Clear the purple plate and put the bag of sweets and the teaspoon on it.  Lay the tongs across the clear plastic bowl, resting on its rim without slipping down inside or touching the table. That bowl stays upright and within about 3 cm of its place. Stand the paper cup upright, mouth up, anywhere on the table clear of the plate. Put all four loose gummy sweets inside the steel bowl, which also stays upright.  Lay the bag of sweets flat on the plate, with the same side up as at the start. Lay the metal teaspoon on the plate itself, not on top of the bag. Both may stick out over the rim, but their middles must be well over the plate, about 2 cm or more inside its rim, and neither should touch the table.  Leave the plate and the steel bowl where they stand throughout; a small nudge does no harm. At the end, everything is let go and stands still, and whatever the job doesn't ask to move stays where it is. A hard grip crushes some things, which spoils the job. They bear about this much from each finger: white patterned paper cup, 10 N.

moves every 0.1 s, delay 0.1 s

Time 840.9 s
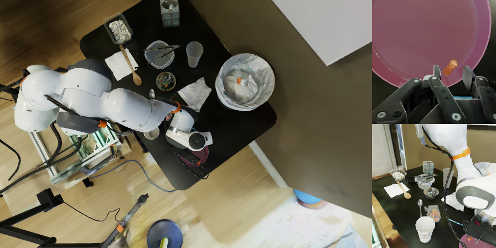C583 R514768258500600502417499556037e431625284

R500480509498507500500
R496484499498505500500
R495485494499505500500
R495485495499504500500
R495486498499504500500
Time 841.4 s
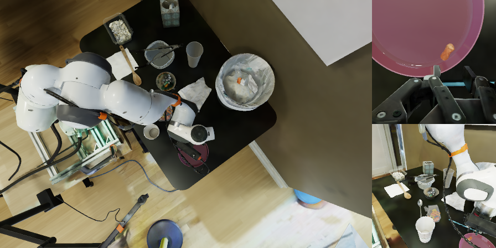C583 R516765261500600501420500560037e431624288

R496487500499503500500
R496490502
R497494503
R498498502
hold
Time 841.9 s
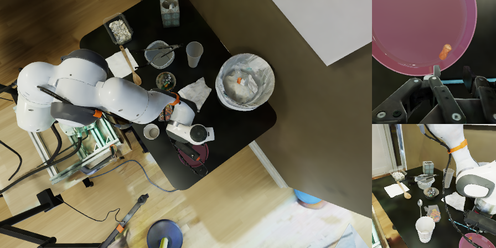C583 R515762261500600500422500563037e429621289

R500502498
R501502498
R502502498
R502502499
R502502499
R502502499
R502502499
R502502499
R502502499
R502502499
R502502499
R503502499
R503501499
R503501499
R503500499
R503500499
R502500499
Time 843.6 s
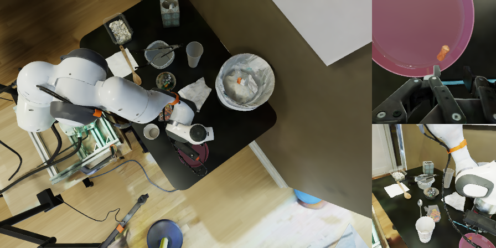C583 R514762261500600500422500563037e429621289

hold
hold
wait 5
R499506495500495500500
R497511489500491500500
R496516483500489500500
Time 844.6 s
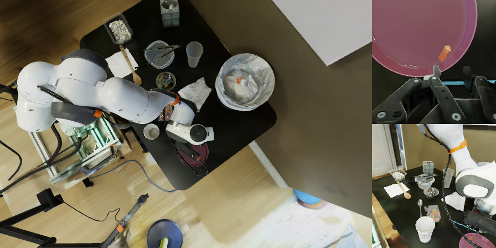C583 R515762261500600500421500561037e429622289

R496519480500488501500
R497519484500491501500
R500517490500493500500
R501515496500496500500
R502514500
